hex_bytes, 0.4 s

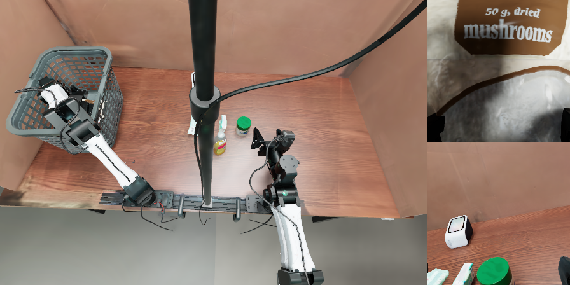R 219 671 394, -13 0 99, 95 29 12, 99. L -607 815 567, -9 95 29, 100 9 0, 72. Camera 880, 1 89 45, 100 -2 0

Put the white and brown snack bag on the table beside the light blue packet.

80080080080080080000085084454583B8228224DC
